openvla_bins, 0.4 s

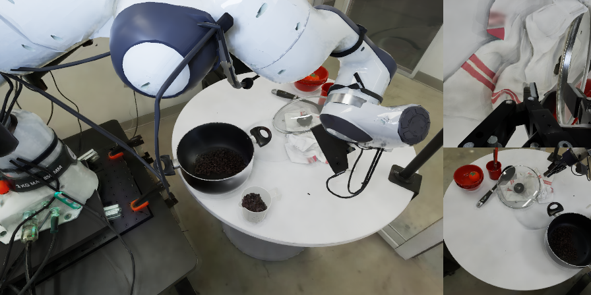R 346 -46 741, 1 -2 100, -46 -89 -1, 36. Camera 634, -4 -67 -74

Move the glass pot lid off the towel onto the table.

128 128 128 128 128 128 105
